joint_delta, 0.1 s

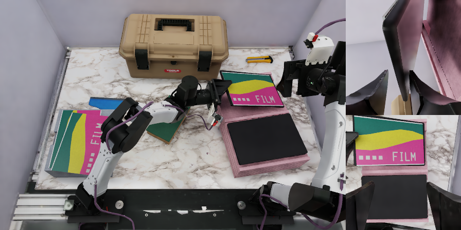R joints -17 73 93 -63 -19 -17, 303 -346 334, 75 12 -65, 15 -99 -1, 85. L joints -44 131 84 42 37 97, 406 -185 174, 15 -99 -7, 7 9 -99, 31. Camera -156 25 960, 49 0 -87, 0 -100 0

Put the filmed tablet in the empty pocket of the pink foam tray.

R500500500500500500501 L497491528336488547508
